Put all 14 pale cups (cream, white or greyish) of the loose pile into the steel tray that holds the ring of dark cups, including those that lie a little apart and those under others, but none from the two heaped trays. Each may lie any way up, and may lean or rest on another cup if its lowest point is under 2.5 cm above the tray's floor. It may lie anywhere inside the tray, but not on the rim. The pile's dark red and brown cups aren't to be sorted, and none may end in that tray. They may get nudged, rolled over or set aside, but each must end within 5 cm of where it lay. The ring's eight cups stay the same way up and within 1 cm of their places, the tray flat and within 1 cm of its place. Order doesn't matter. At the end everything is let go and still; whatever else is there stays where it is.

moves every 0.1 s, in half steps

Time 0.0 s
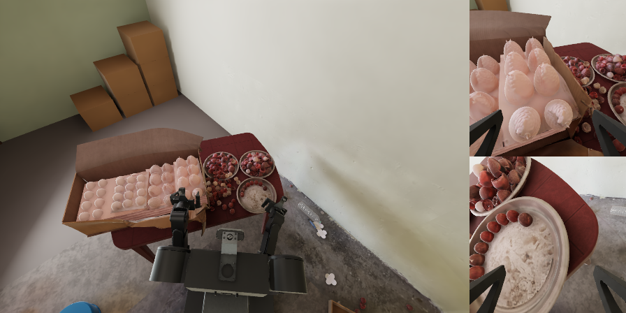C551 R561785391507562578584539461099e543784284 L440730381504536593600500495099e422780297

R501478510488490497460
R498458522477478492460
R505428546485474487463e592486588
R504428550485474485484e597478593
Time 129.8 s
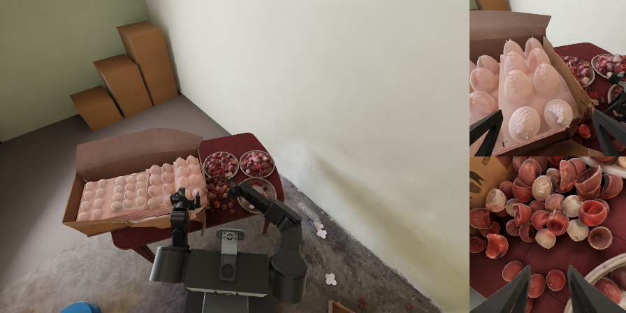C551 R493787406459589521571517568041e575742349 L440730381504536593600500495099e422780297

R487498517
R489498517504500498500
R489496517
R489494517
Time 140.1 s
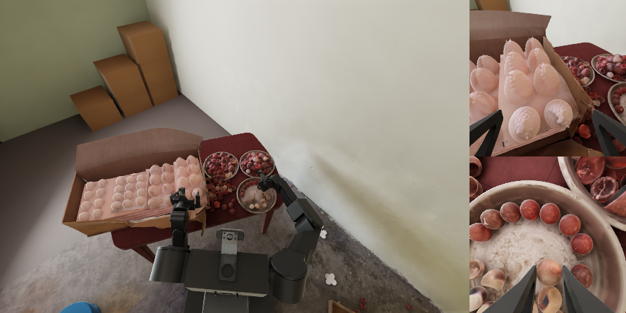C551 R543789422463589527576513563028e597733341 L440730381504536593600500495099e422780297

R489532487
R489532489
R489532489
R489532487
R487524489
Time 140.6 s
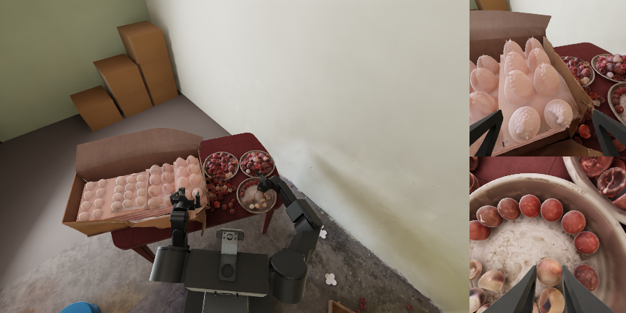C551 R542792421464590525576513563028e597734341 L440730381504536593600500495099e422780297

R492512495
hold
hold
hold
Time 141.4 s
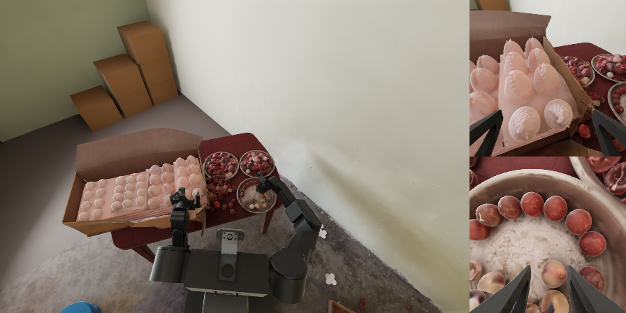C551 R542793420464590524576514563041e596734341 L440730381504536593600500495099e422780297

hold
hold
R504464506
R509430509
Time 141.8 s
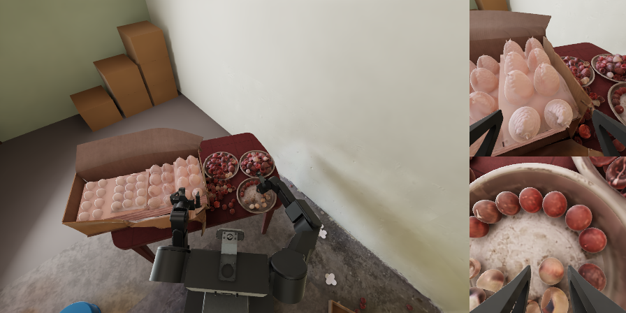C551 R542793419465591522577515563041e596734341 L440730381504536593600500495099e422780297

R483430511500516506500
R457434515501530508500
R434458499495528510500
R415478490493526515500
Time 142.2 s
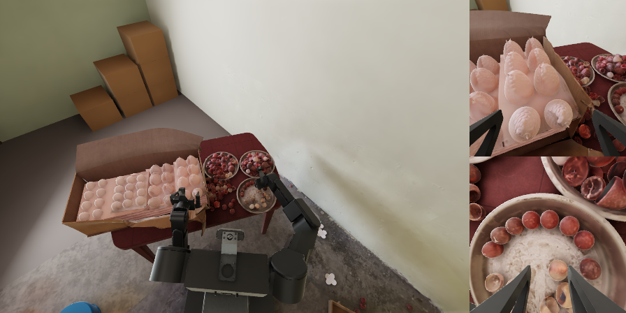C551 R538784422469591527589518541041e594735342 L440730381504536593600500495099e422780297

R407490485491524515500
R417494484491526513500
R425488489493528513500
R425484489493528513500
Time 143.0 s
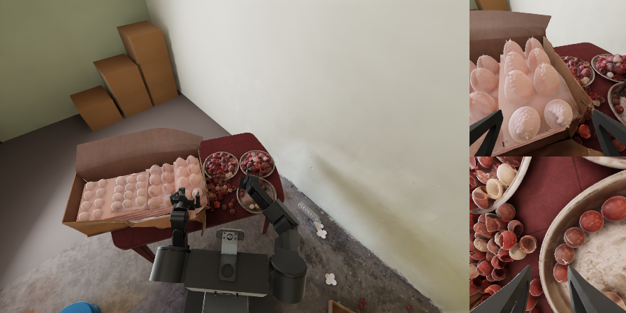C551 R511784419470591529594534490041e572746348 L440730381504536593600500495099e422780297

R431492493493528513500
R443498492493524511500
R462502495492518507500
R476510498494512504500
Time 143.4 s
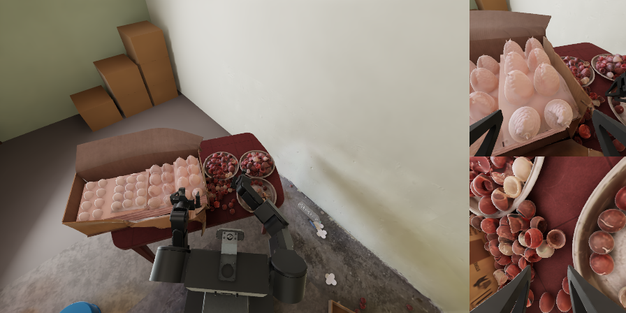C551 R500782418469590529589539474041e561748349 L440730381504536593600500495099e422780297

R486516501496510502500
R490518499496508502500
R488518497496506502500
R490514499496506502500
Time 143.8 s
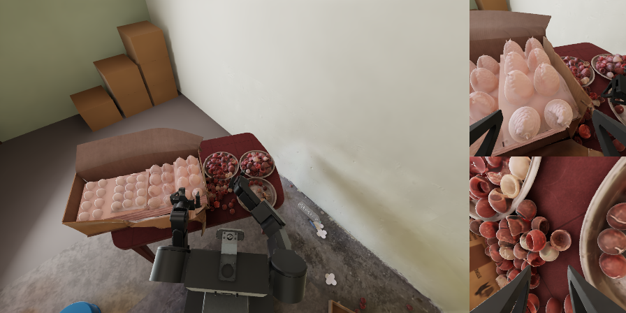C551 R498785418470591530587539470041e558750349 L440730381504536593600500495099e422780297

R490512499496506502500
R490512499498506502500
R490512499
R496510496
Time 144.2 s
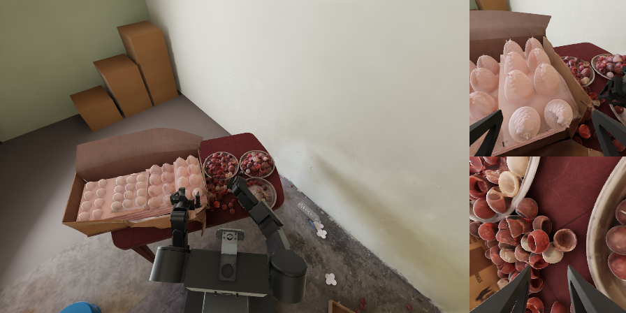C551 R495787418470591530586540467041e555751348 L440730381504536593600500495099e422780297

R502506498
R502502500
hold
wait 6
R500506500500500500507
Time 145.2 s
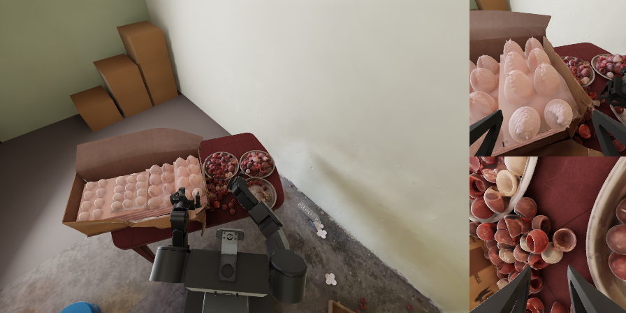C551 R495787418470591530585540466043e554751348 L440730381504536593600500495099e422780297

R496510500500500500507
R494516498
R492510499
R492508499
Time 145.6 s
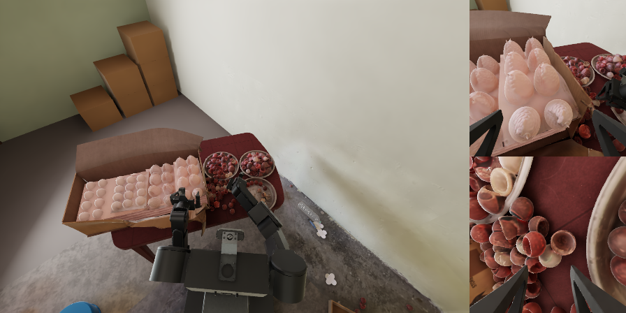C551 R495790418470591530585539466047e553752348 L440730381504536593600500495099e422780297

R492510503
R490514501
R490516499
R490516499
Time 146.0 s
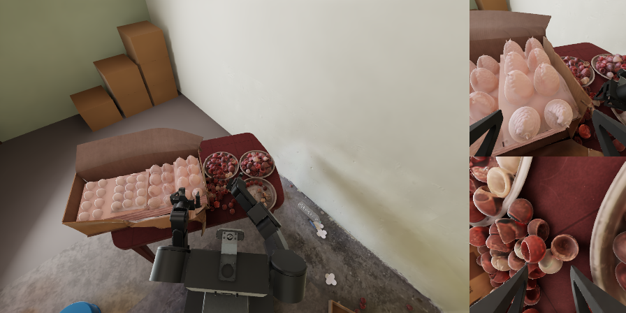C551 R494792419471591530586539466047e552752347 L440730381504536593600500495099e422780297

R490514499
R490514499
R490512499e498494506
R490510499e501492508
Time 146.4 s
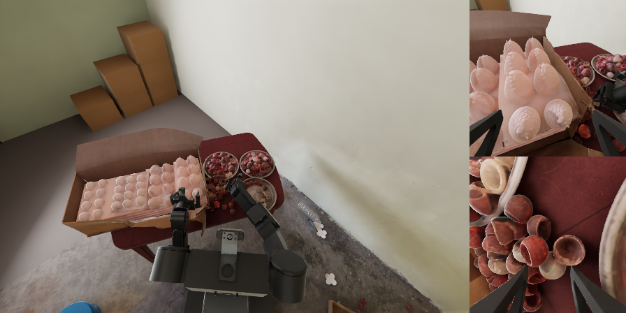C551 R492795419469590530585540466047e551753347 L440730381504536593600500495099e422780297

R500506506
R501502508
R500504506
R500500500
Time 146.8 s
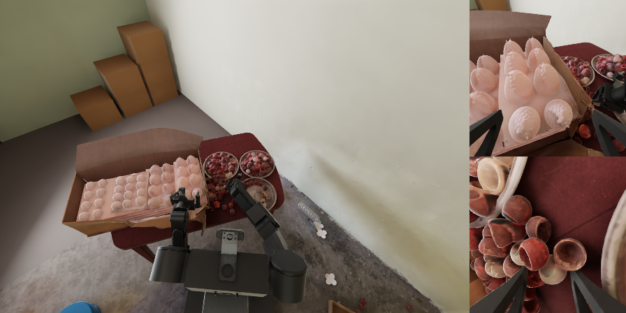C551 R492796420470590531585540466048e551753347 L440730381504536593600500495099e422780297

R500500500500500500500
hold
hold
hold
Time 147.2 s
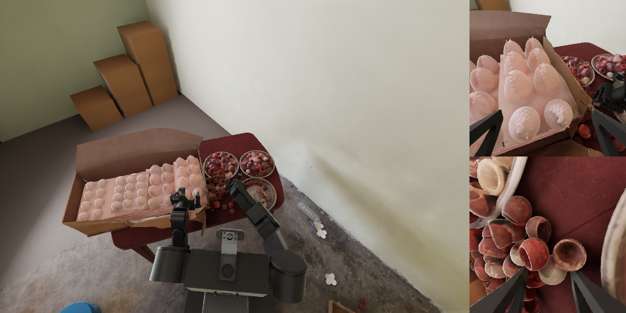C551 R492796420470590531585540466048e551753347 L440730381504536593600500495099e422780297

hold
hold
hold
R502498500500500500495
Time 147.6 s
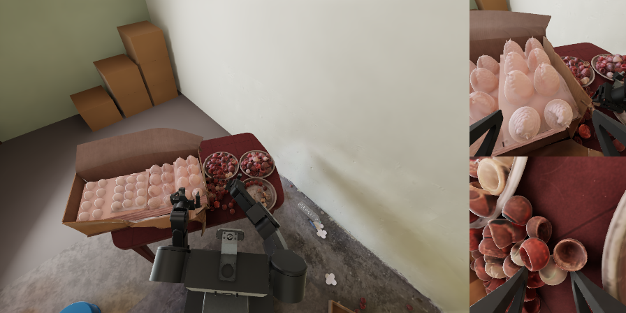C551 R492796420470590531585540466047e551753347 L440730381504536593600500495099e422780297

R502498502500500500495
R500500500500500500492
R500500500500500500492
R502500500500500500492
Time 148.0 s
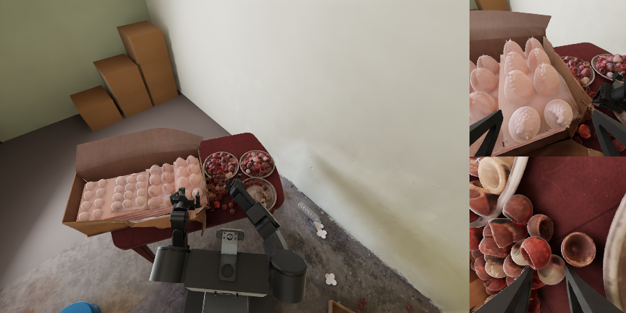C551 R492796420470590531585540467036e551753347 L440730381504536593600500495099e422780297

R502498502500500500492
R500498502500500500492
R500498502502500500492
R502498502502500500492
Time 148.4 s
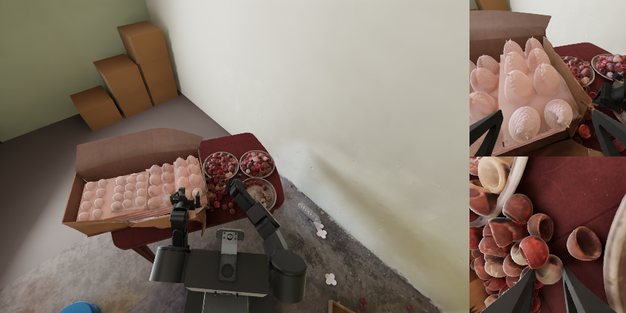C551 R492796420470590531585540467030e551753347 L440730381504536593600500495099e422780297

R500498502500500500495
R500498500500500500495
R504494496500500500506
R505488492
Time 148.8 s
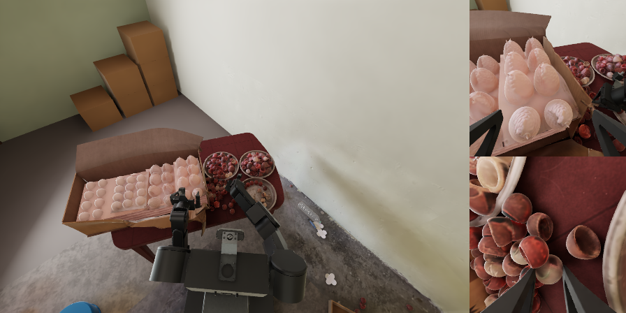C551 R492796419470591530585540466030e551752348 L440730381504536593600500495099e422780297

R506464494
R506438500
R538428501505488492500
R568422503507476485500
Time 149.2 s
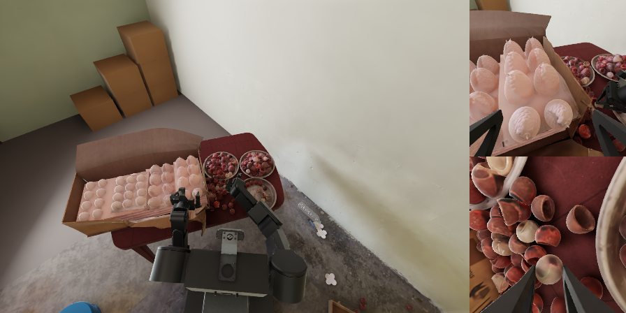C551 R494788415469592523588537469030e556749349 L440730381504536593600500495099e422780297

R594446503509478481500
R590474498507482483500
R563488487503484488500
R561488488501484488500
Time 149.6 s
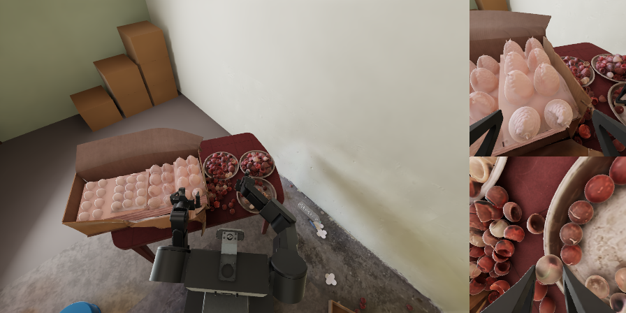C551 R510786412476595520594528481030e571743350 L440730381504536593600500495099e422780297

R569484489501480488500
R570482495503484488500e568454499
R560498498503490490500e556462498
R544508499505488492500
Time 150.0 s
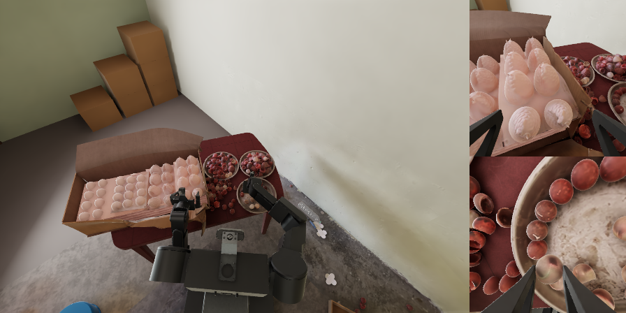C551 R521786410481597517597521491030e581738349 L440730381504536593600500495099e422780297

R532516494502490496500
R529516492500496496500
R517524491
R507528489e506496498
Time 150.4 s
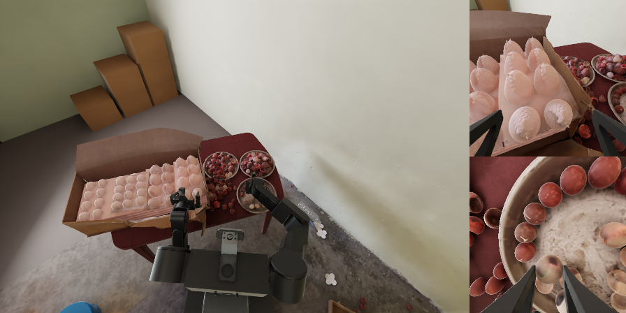C551 R524788410481597518598520495030e584737348 L440730381504536593600500495099e422780297

R503530488e504496500
R514522497
R516516503
R516518501
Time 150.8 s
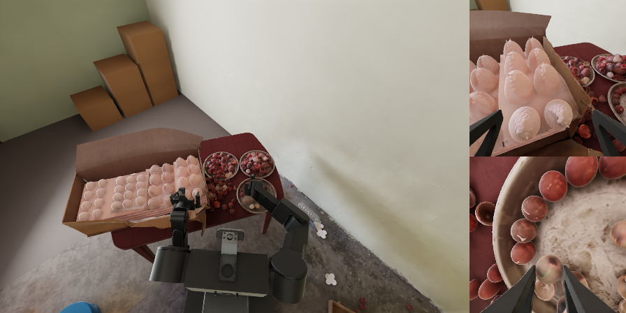C551 R524792410482597518598519496030e584738348 L440730381504536593600500495099e422780297

R512522497
R510520495
R508516493
R506510496
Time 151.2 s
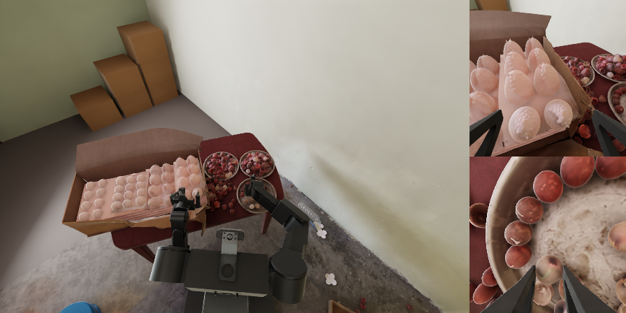C551 R524793410482597518598519496030e584738347 L440730381504536593600500495099e422780297

R506510496
R506510496
R506508496
R504504498
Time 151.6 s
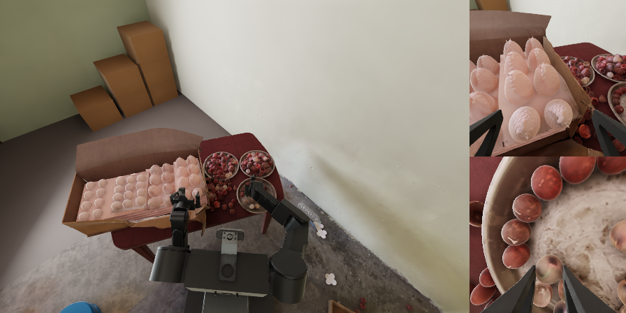C551 R524794409482597517598519496030e584738347 L440730381504536593600500495099e422780297

R504502500
hold
R504500500
hold
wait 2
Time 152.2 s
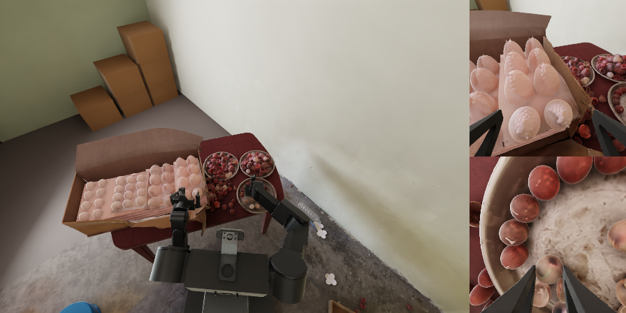C551 R525795409482597517598519495030e584738347 L440730381504536593600500495099e422780297

hold
hold
R500500500500498500514
R500500500500498500511
R500500500500500500507
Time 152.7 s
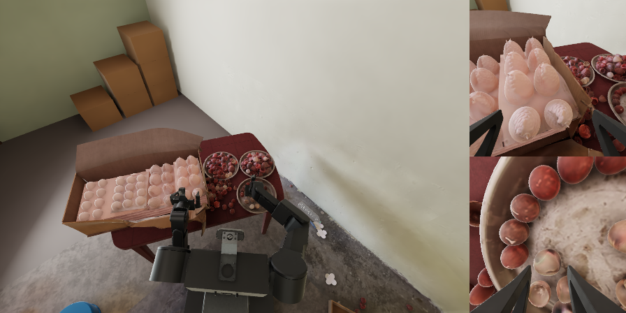C551 R525795409482597517598519496040e584738347 L440730381504536593600500495099e422780297

hold
hold
hold
R502464506
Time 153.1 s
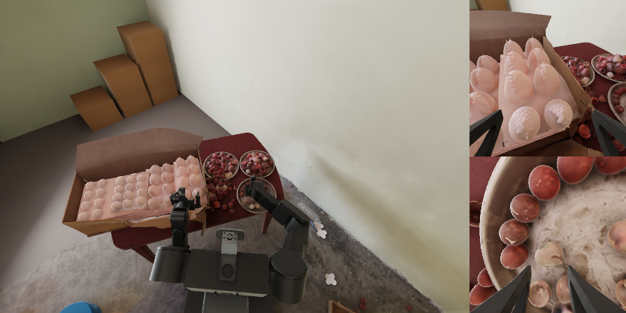C551 R525795409482597516598519495041e585738347 L440730381504536593600500495099e422780297

R505428510
R488428525510482497500
R460438535518464497500
R450468524514460495500
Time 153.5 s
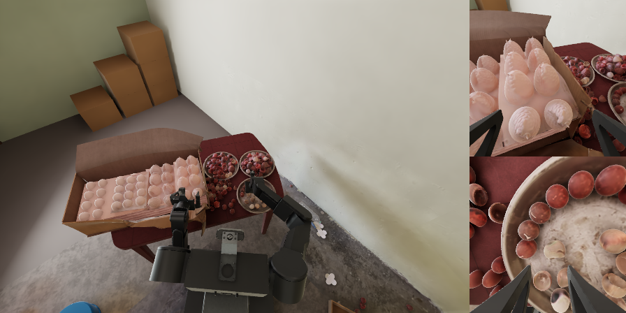C551 R524786411481597516598518509041e586732350 L440730381504536593600500495099e422780297

R449486518512460495500
R446482524514462495500
R444478530516462495500e468464534
R444478530516462495500e466462536
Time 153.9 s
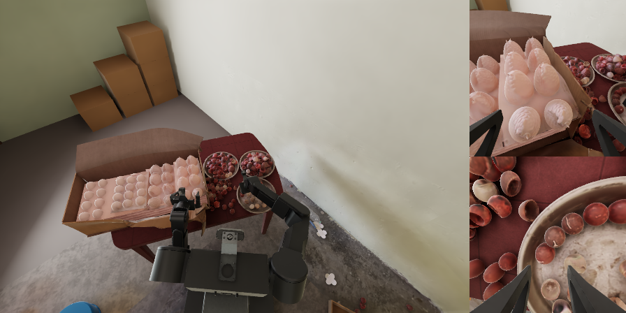C551 R516786413479596517593514535041e583730353 L440730381504536593600500495099e422780297

R448478528512462493500
R446482526512462493500
R446482528514462495500
R446480530516462495500
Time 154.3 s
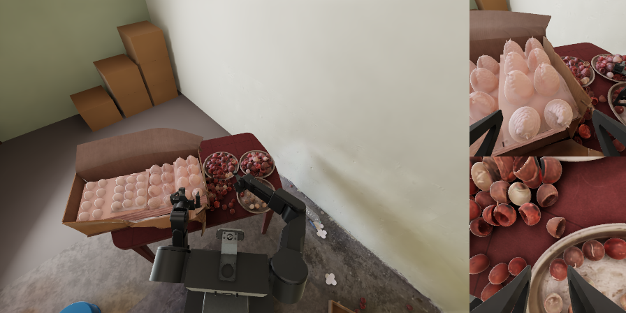C551 R506786415476596517577509563041e577725358 L440730381504536593600500495099e422780297

R450480530516464493500
R448480530514464493500
R446482528514462493500
R448482532516462493500
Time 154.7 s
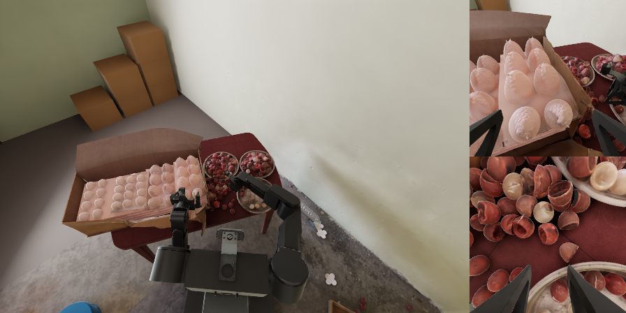C551 R499785418474595517560502580041e571721362 L440730381504536593600500495099e422780297

R450482530514462493500
R454484529514464493500
R458484529516468493500e445476518
R471486522512480493500
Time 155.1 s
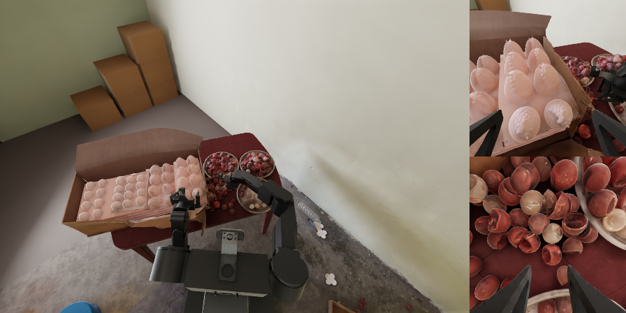C551 R491786421473595517536494593041e561717365 L440730381504536593600500495099e422780297

R475492518506490498500
R477496518506490498500
R475494518508490497500
R475492516508490497500
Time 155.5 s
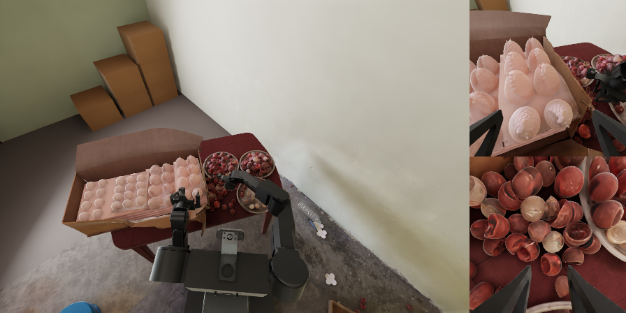C551 R489788422472595516531493595041e557717366 L440730381504536593600500495099e422780297

R477492514506490496500
R479492516508492495500
R475490516508492497500
R479488512506492498500
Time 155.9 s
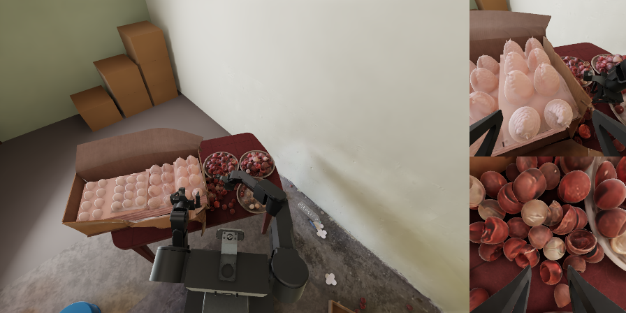C551 R488790423472595516527492596041e554717366 L440730381504536593600500495099e422780297

R485484513506496498500
R485480511506496498500
R485478511506496498500
R485480511506496498500
R485478511506496498500
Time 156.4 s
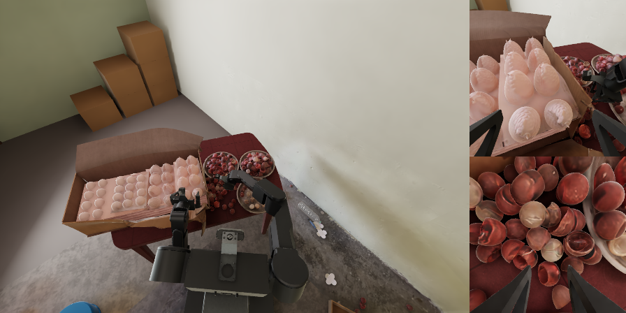C551 R487790424473595517526491596041e553716367 L440730381504536593600500495099e422780297

R486484507
R492492503
hold
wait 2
R500506500500500500495
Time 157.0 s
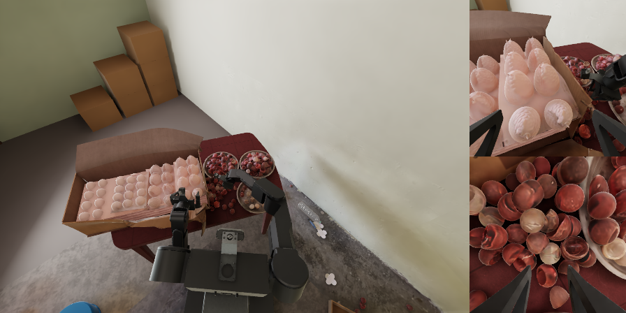C551 R485788424473595518525489596040e551715367 L440730381504536593600500495099e422780297

R500512500500500500495
R500516500
R500516498
R500520496
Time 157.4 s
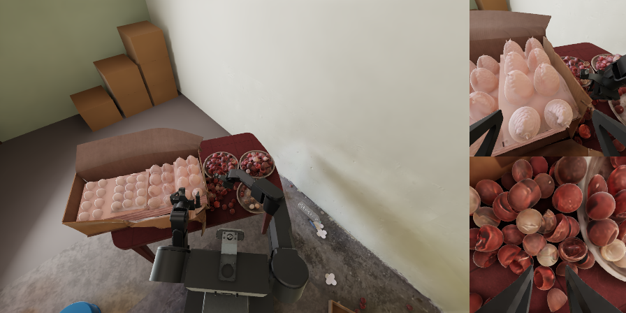C551 R485789425473594519525488596036e550715367 L440730381504536593600500495099e422780297

R500522494
R498526494
R497530492
R499532490
